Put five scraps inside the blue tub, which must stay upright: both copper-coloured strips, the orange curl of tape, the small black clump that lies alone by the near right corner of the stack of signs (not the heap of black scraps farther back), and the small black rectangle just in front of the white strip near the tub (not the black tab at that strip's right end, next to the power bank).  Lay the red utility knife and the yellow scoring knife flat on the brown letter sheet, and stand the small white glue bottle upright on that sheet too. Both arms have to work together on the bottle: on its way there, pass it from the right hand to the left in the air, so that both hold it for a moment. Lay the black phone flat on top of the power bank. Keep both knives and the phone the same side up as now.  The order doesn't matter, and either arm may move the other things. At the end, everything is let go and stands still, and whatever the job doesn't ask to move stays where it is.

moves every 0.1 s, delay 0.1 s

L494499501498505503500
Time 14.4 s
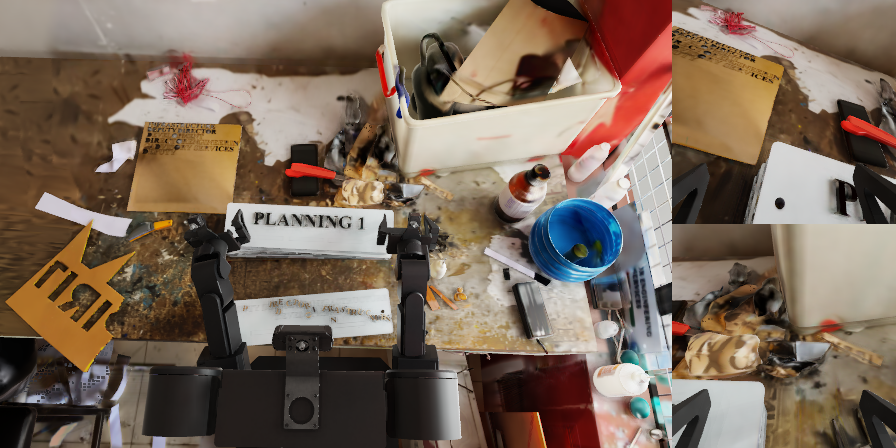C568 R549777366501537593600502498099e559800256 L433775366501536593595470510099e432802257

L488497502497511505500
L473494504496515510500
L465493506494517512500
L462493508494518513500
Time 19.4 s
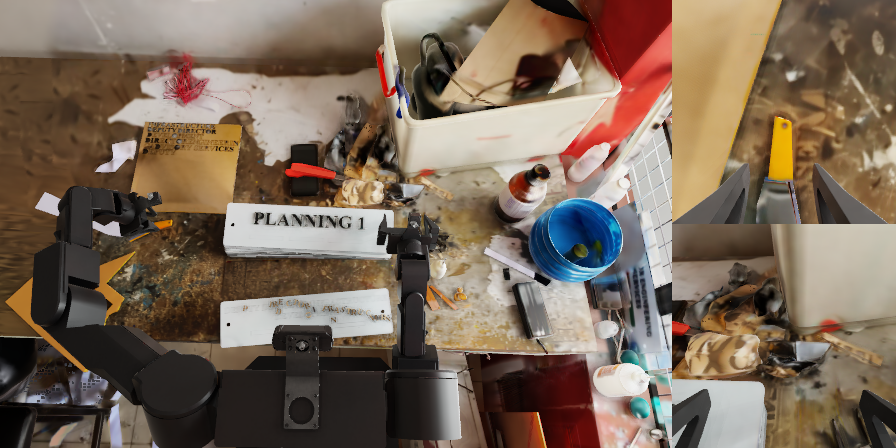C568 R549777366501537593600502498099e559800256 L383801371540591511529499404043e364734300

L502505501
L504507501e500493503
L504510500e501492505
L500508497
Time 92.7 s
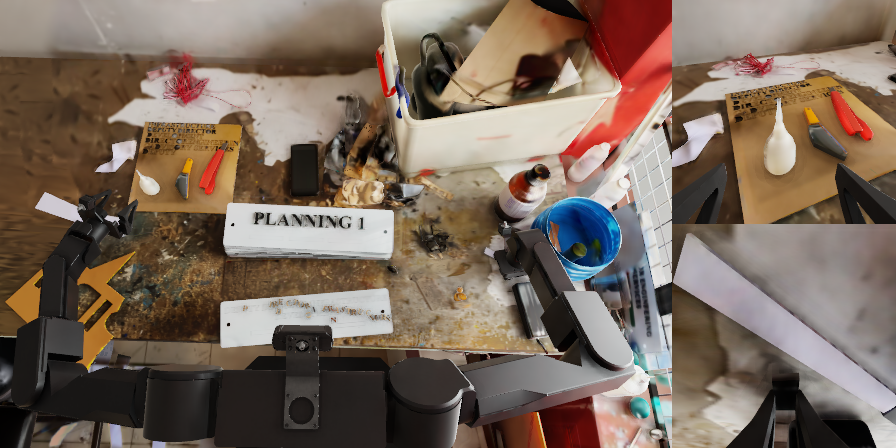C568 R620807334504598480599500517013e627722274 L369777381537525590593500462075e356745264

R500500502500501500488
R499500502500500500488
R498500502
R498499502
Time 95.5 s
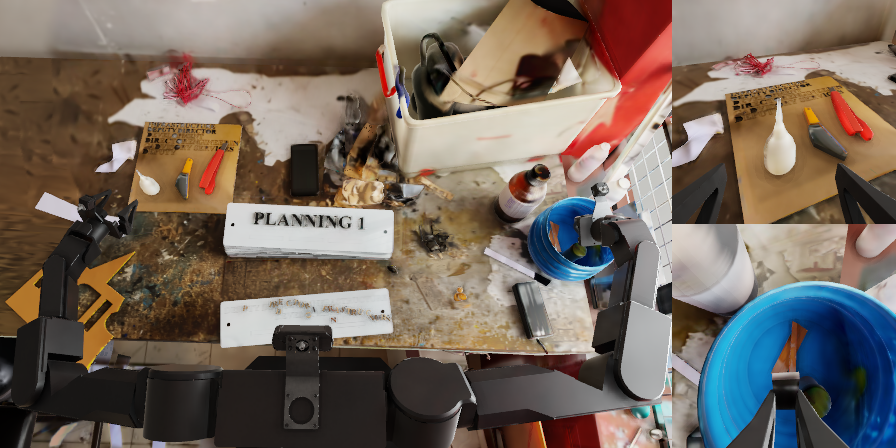C568 R653769356496589546599499511013e630710264 L369777381537525590593500462075e356745264

R507540511
R507542509497502499490
R507544507496502499490
R507541504496501499490
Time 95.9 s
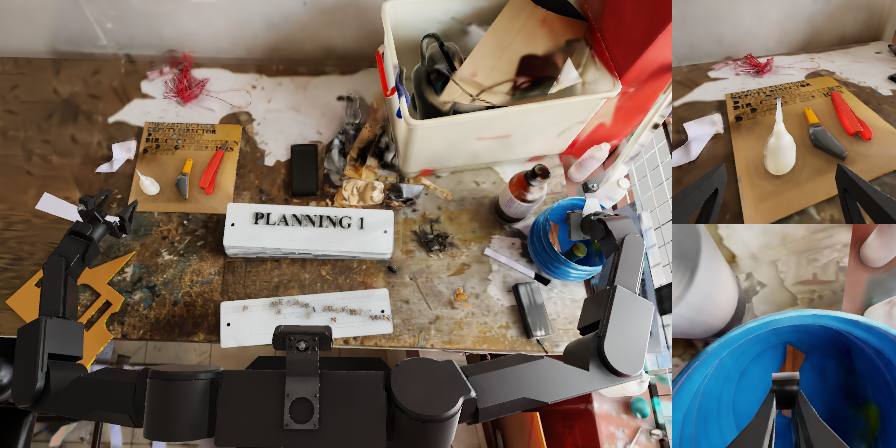C568 R654781364496588548599499511013e628716274 L369777381537525590593500462075e356745264

R507536502497501499490
R508528499497502499490e494517513
R508522497497502499490e495514509
R505517498
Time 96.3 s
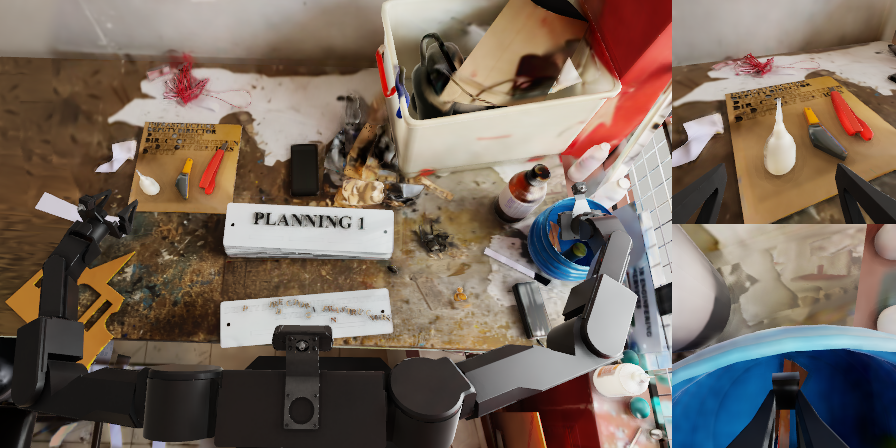C568 R655792368496589546599498511013e625722281 L369777381537525590593500462075e356745264

R506515496
R505510495498501499515
R505506495498501499515
R503505496499500499513
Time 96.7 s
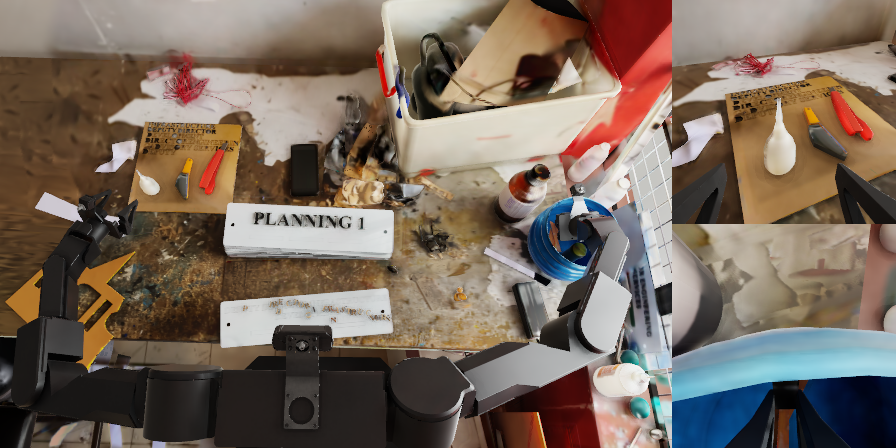C568 R655795368496589546599499510019e624725284 L369777381537525590593500462075e356745264

R503505496
R502505495
R502505496
R501504496
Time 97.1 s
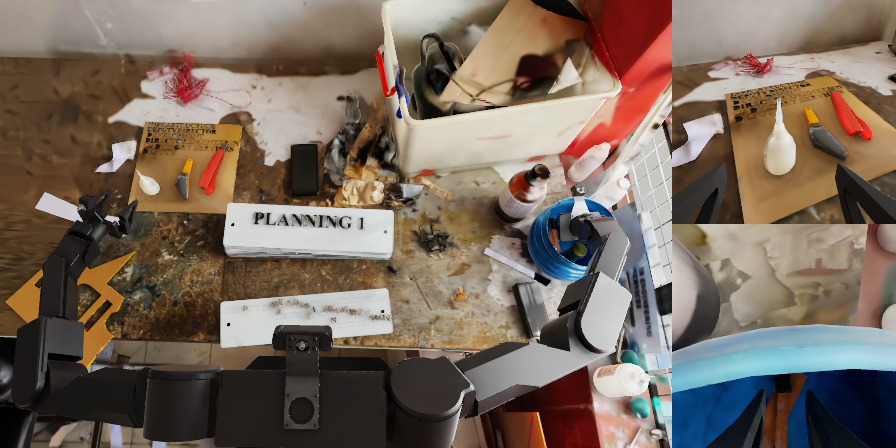C568 R656795368497589546599499510026e624725284 L369777381537525590593500462075e356745264

R501504497
R500503497
hold
hold
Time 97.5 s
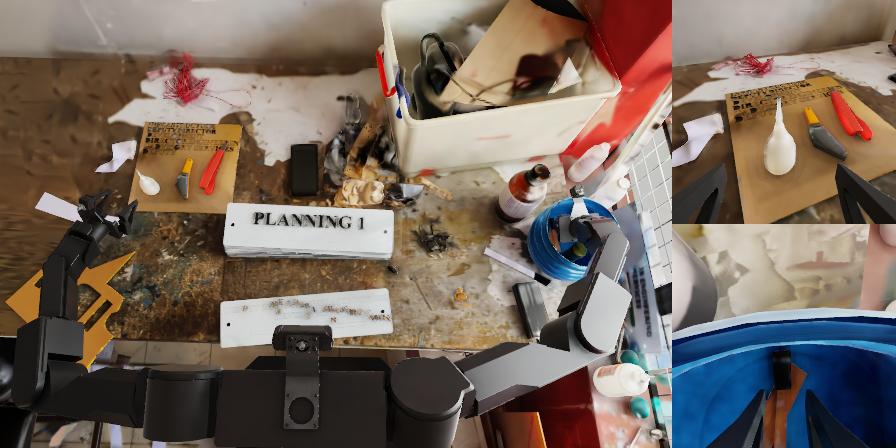C568 R656796367497589545599499510026e624725283 L369777381537525590593500462075e356745264

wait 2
R501487494
R501473488
R499452482
R501440477
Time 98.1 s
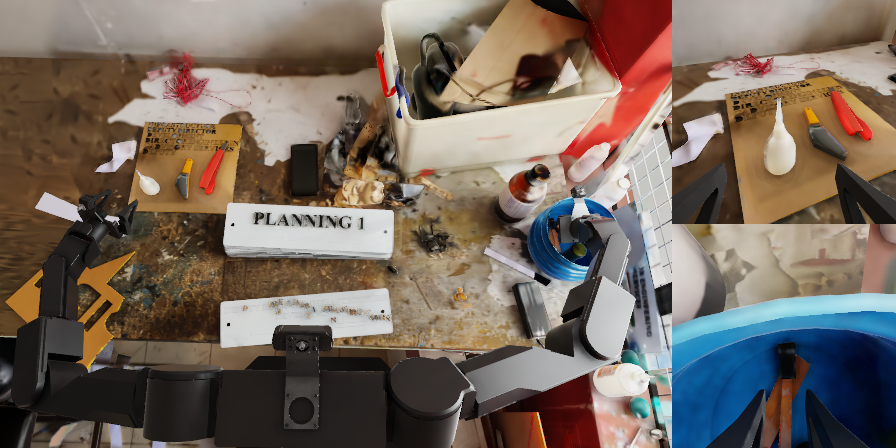C568 R655791364497590544600499509026e626722279 L369777381537525590593500462075e356745264

R496441478
R491447481501497500500
R479460485500496500500
R472465488501496500500
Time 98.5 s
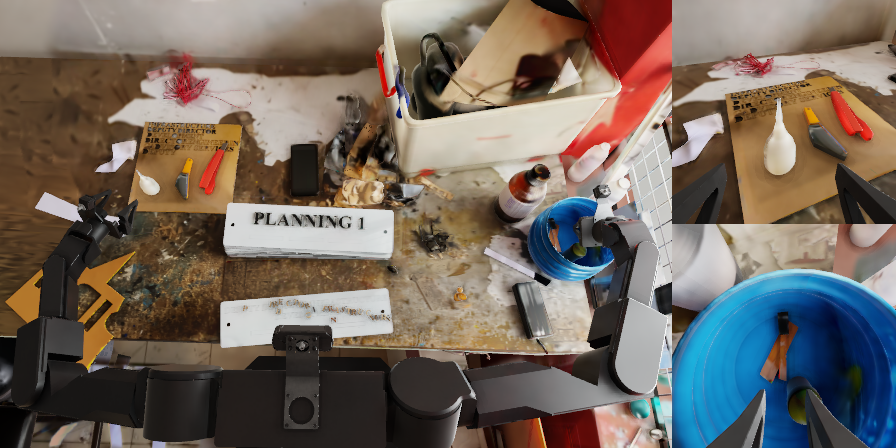C568 R656771355498590543600498508026e630711264 L369777381537525590593500462075e356745264

R453478489500492500500
R441491489499490500500
R429500489497488501500
R427503488497489501500
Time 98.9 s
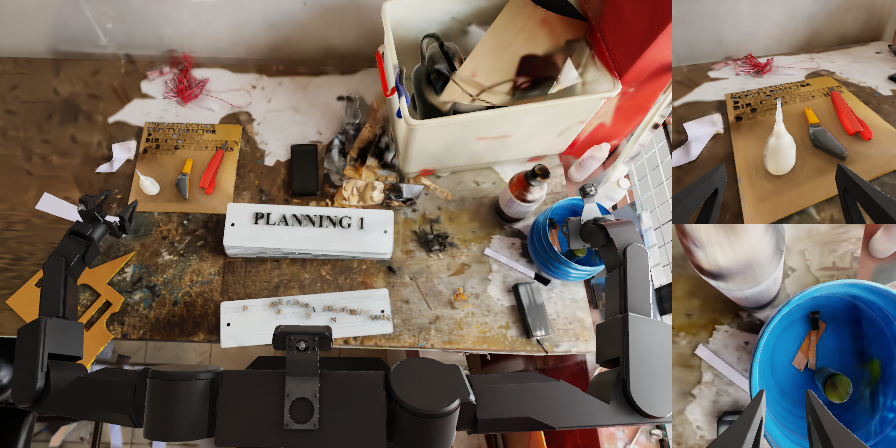C568 R640763352496590543599497514026e630705256 L369777381537525590593500462075e356745264

R428505487497490501500
R430508485497490500500
R430513485497491501500
R430517485497491501500
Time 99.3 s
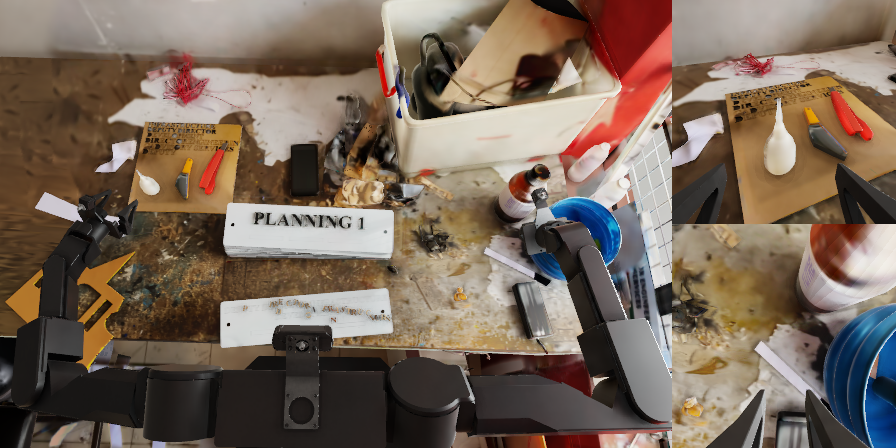C568 R615765349493591540597498522026e630703255 L369777381537525590593500462075e356745264

R430519486497491500500
R426520488497490501500
R423521487497489502500
R426520486497490502500e496538526
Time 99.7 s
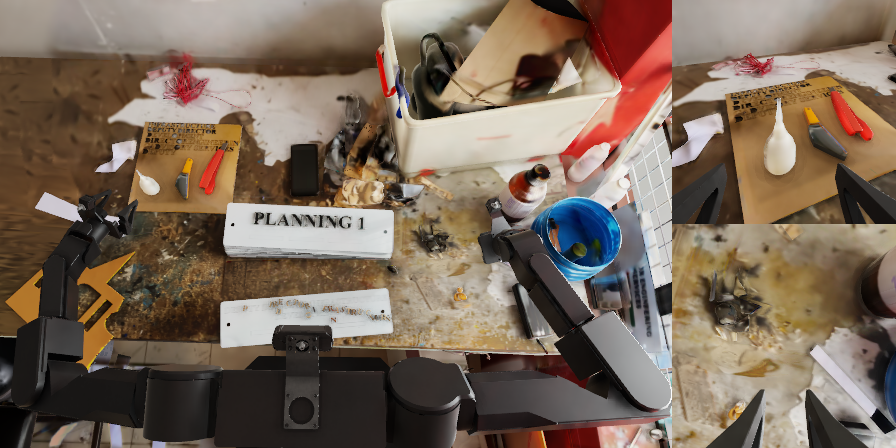C568 R593772345492592537596497528026e630709260 L369777381537525590593500462075e356745264

R427520485497490502500e493544529
R425518487498491504500
R430514488499491503500
R432514488499491502500
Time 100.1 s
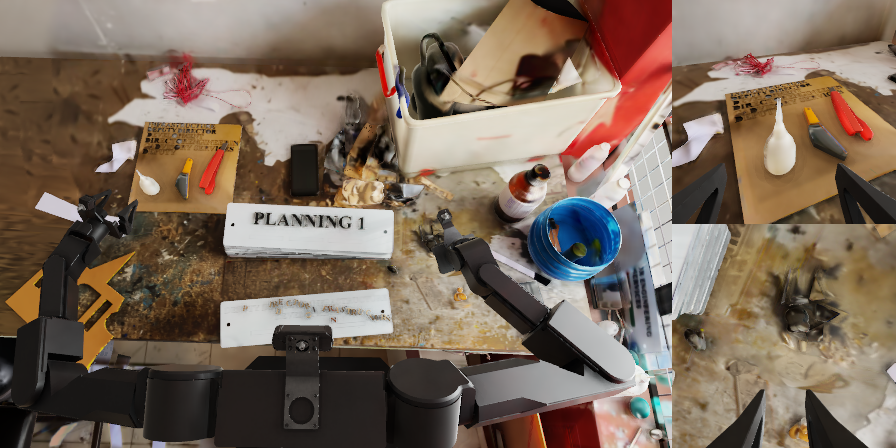C568 R568780342490594533594498535026e627724272 L369777381537525590593500462075e356745264

R442515489499493502500
R448514492499493503500
R467515494499495501509
R476517496500496501509
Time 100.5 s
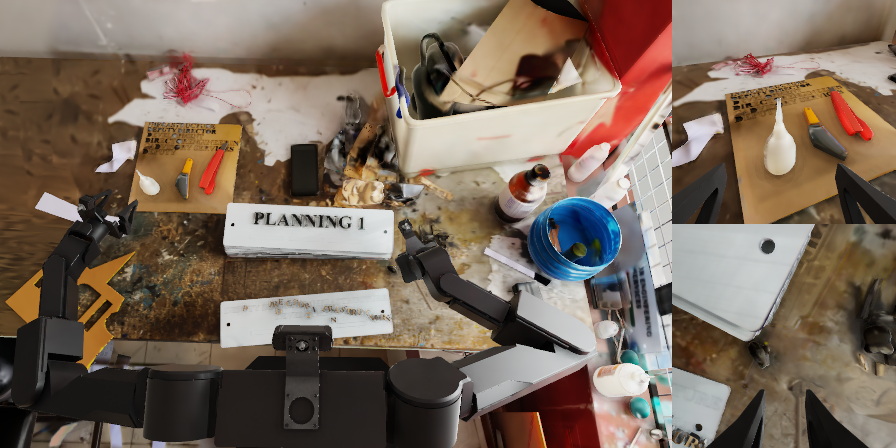C568 R549788338486594530591500542028e621738284 L369777381537525590593500462075e356745264

R488516498500498500509
R492517496498499501505
R496514498499500500505
R498512500e497500506
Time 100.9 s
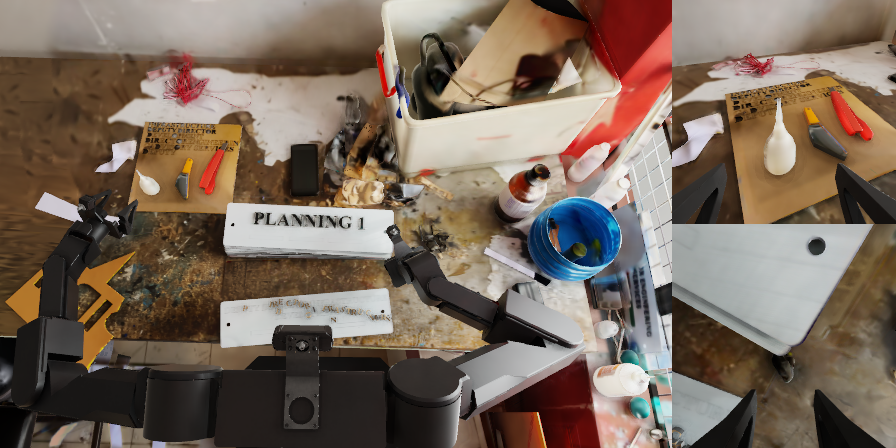C568 R544792338485594531590500544038e618742287 L369777381537525590593500462075e356745264

R497508500e498498506
R499503501
R500497505
R500497505
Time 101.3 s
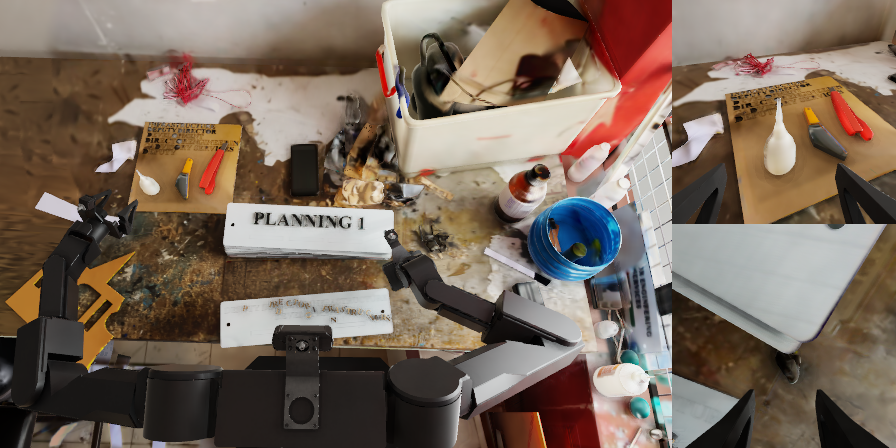C568 R543796336485594530590500544040e617743287 L369777381537525590593500462075e356745264

R499497505
R500498504
hold
hold
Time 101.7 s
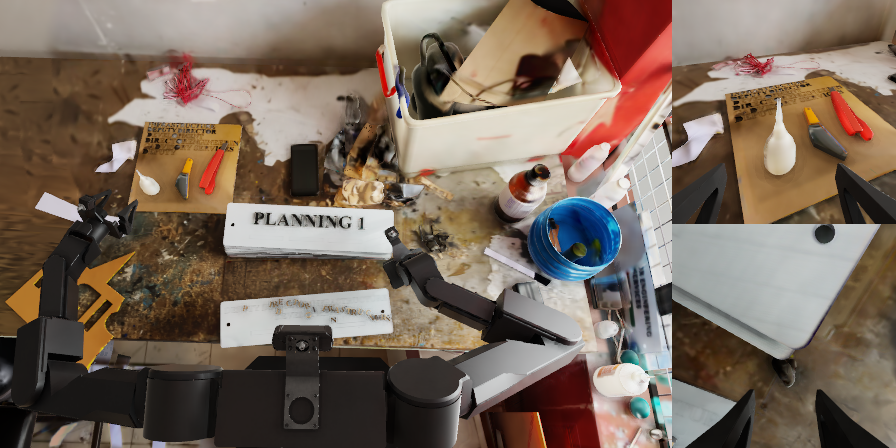C568 R543795338485594531590500544040e617742288 L369777381537525590593500462075e356745264

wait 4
R497508503503500502500
R495515507507500504500
R498522502504500503500
R501525496501501501500
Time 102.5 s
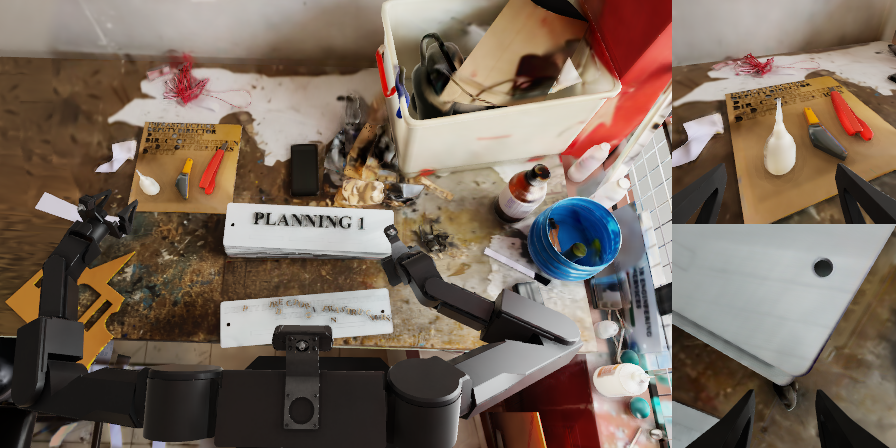C568 R541795341481591538590500544040e617743288 L369777381537525590593500462075e356745264

R502521497
R501519495
R502516495
R502514495
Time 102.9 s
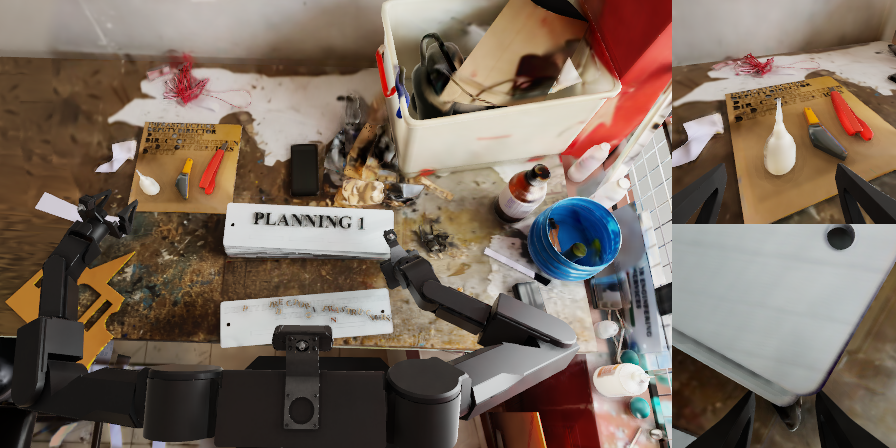C568 R541803341480590539590501543040e616747286 L369777381537525590593500462075e356745264

R501510495
R501507495
R501505495499499500460
R501505495499499500460
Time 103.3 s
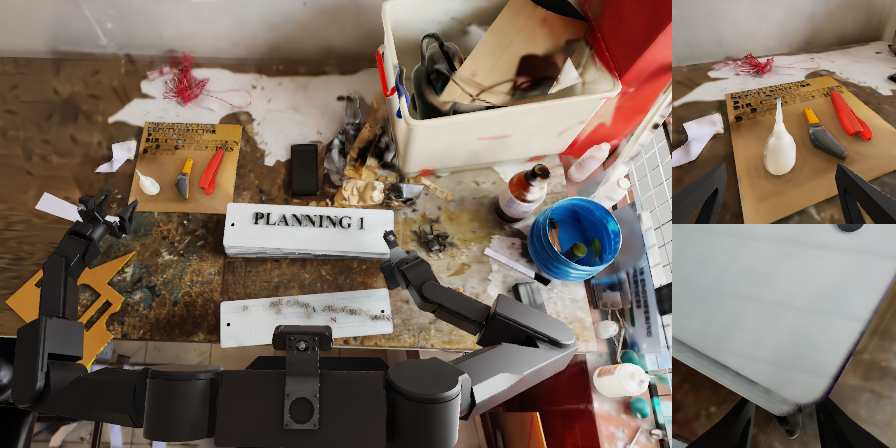C568 R541804341480590539590501544033e616747286 L369777381537525590593500462075e356745264

R503505496499500499475
R504506495499501499491
R504506494499501499491
R504507494498501499491
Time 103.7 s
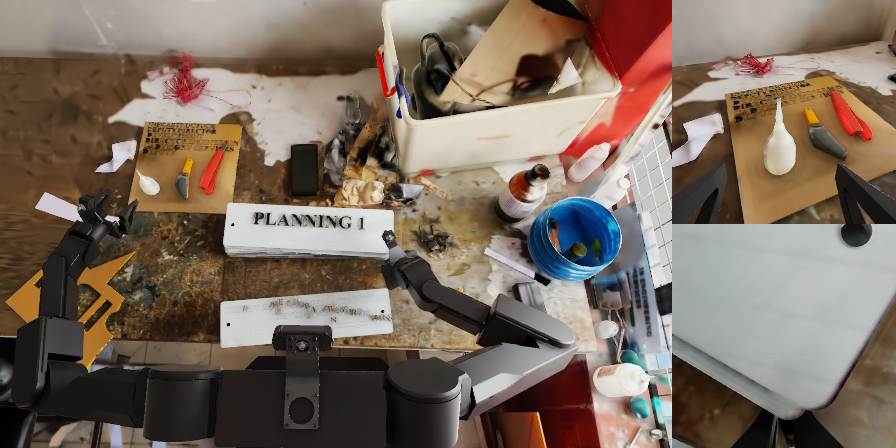C568 R540804342479589540589501545010e616747286 L369777381537525590593500462075e356745264

R504507494
R504507494
R504506494
R504507494
R504507494
R504506494
R503506494
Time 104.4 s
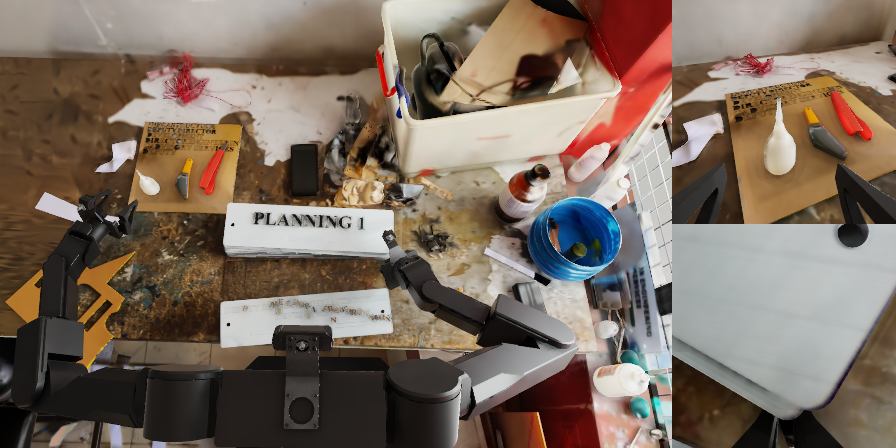C568 R541804342479589540590501544009e616747286 L369777381537525590593500462075e356745264

R503506494
R504499493
R506492492
R503487492
R504482494
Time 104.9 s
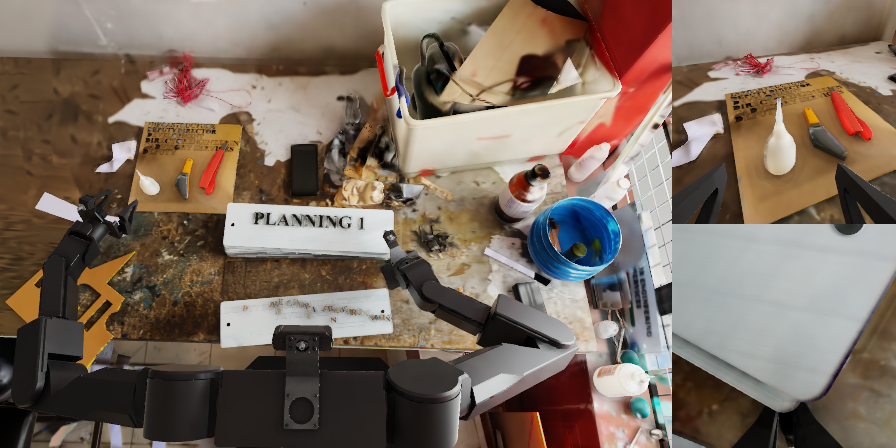C568 R542804341480590538590501543009e616747286 L369777381537525590593500462075e356745264

R502481496
R502481498
R501483500
R501483502
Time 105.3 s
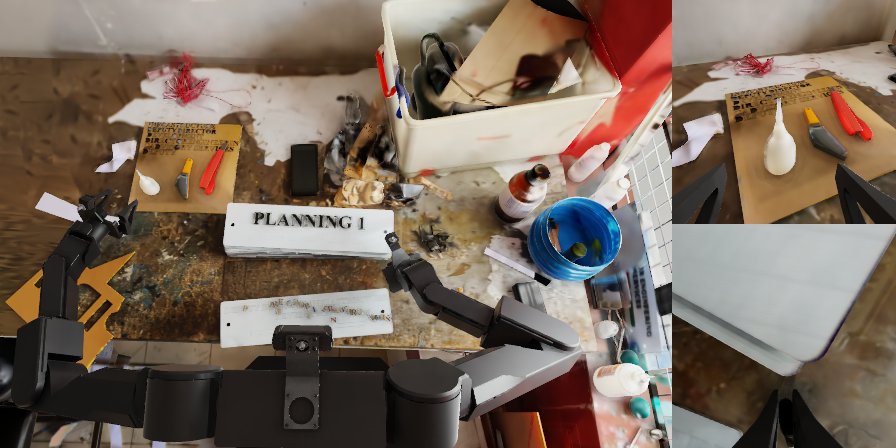C568 R542801338481591536590502543009e617746285 L369777381537525590593500462075e356745264

R501485503
R501487503
R501489502
R501489502
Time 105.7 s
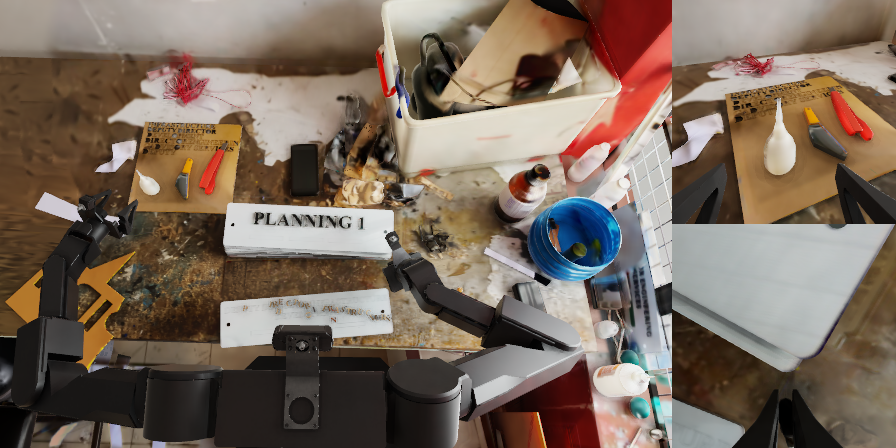C568 R542799338480591537590502544009e618745285 L369777381537525590593500462075e356745264

R501492502
R500496501
hold
hold
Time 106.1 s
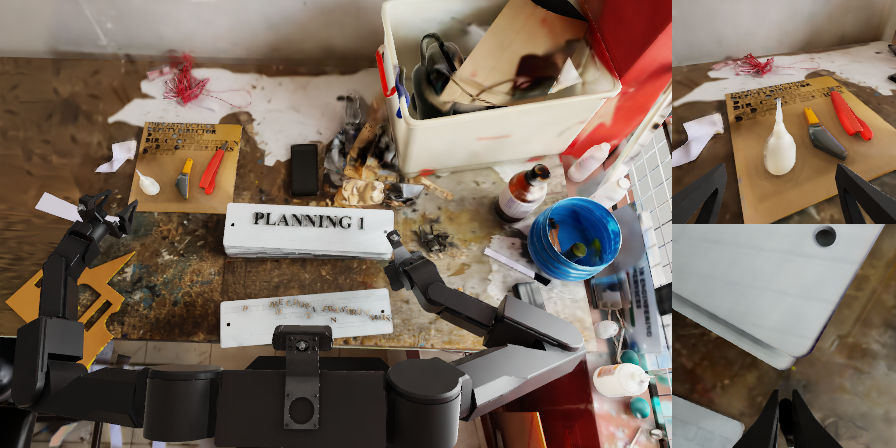C568 R543797339480590538590501544009e618743285 L369777381537525590593500462075e356745264

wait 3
R500486500
R500473500
R507464504
R515465504502501500492
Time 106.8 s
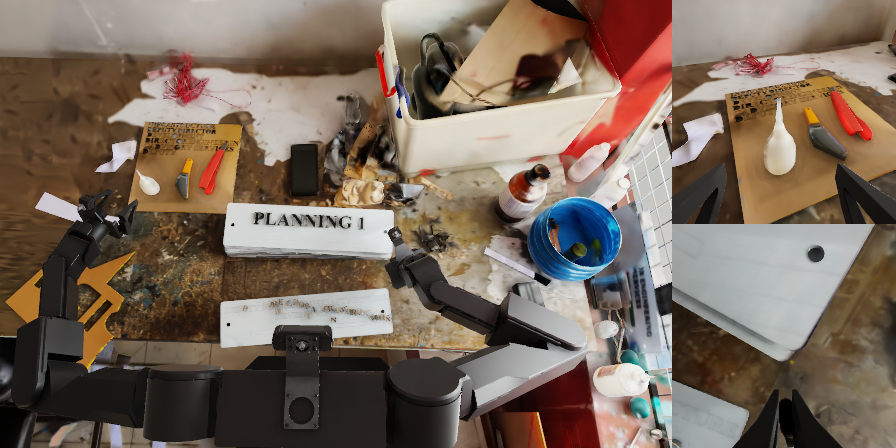C568 R543791339480591537590502544009e620740284 L369777381537525590593500462075e356745264

R536473506503503498492
R547478509503503499492
R562484510502506498492
R567487514502508497492
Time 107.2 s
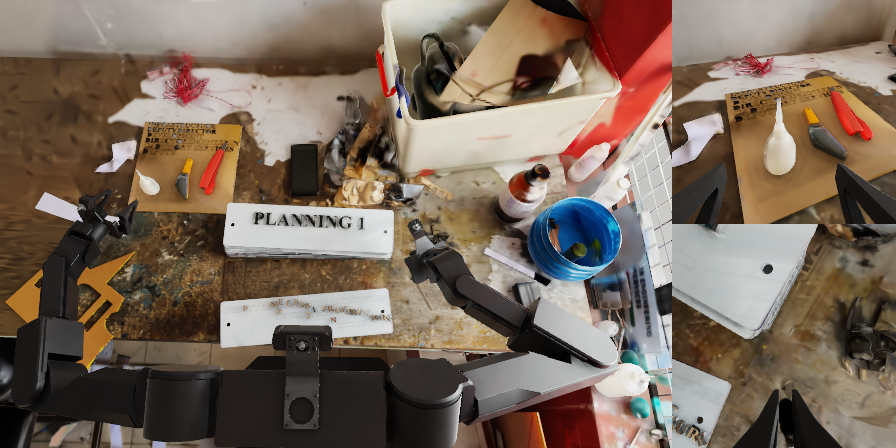C568 R555779340479589540590501544009e626727275 L369777381537525590593500462075e356745264

R570490514501509496492e510466464
R568491512500509497492e507469468
R568493511500509498492
R571492512500508498492
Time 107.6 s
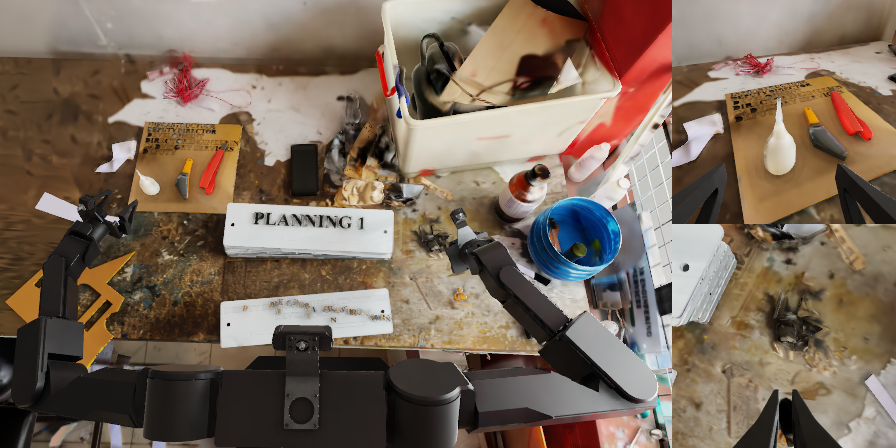C568 R578771344483588545592498539009e630712261 L369777381537525590593500462075e356745264

R573492511500509498492
R573492511500510497493
R572492510500509497493
R571491511501509498493
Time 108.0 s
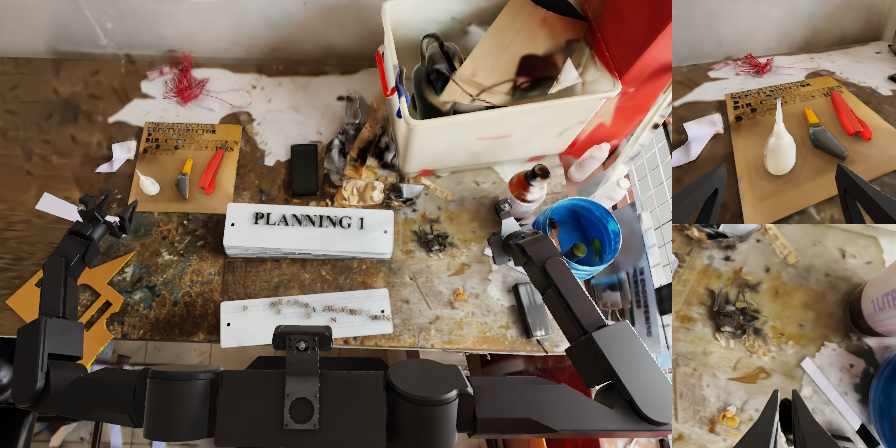C568 R601765347487587547594496534008e630702253 L369777381537525590593500462075e356745264

R574493511501511498493
R575493512502511498493
R575496512503511499493
R574499513504511499493
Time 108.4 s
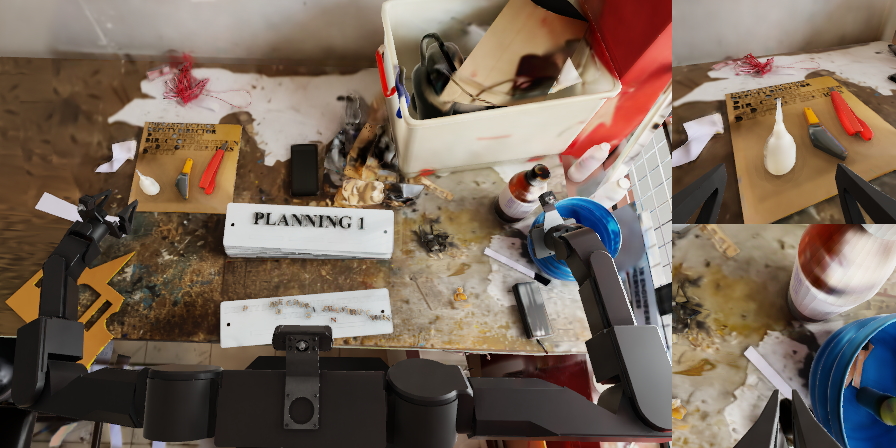C568 R625762350492587549596494526008e630701252 L369777381537525590593500462075e356745264

R568504512503511498493
R558509513503509499493
R542520515502506500493
R534529516501506501493
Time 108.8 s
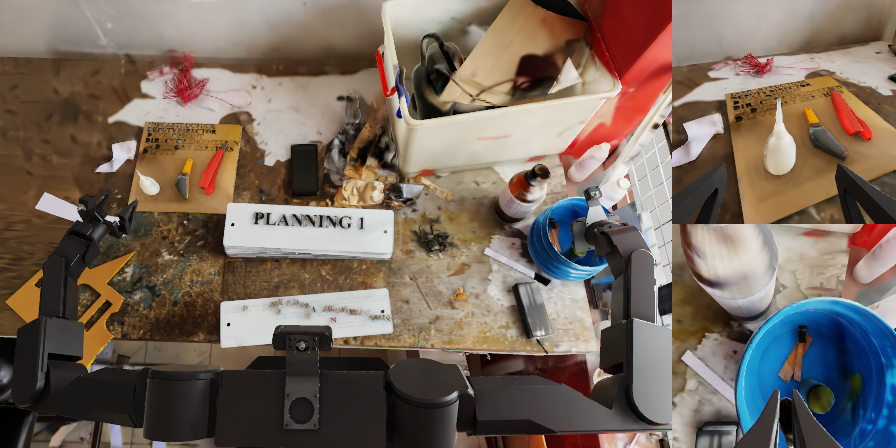C568 R648762353500584554598490517008e630705255 L369777381537525590593500462075e356745264

R518538518500504502493
R511541518499503501493
R506542516e495534524
R506542516e494533524
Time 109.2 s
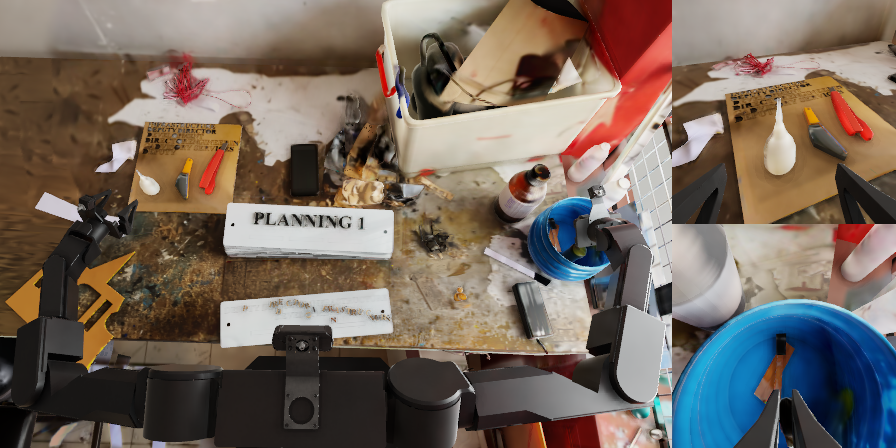C568 R655772360501584555598489514008e630715263 L369777381537525590593500462075e356745264

R505545515499503502493
R507550511497503501493
R505541511498502501493
R505535510
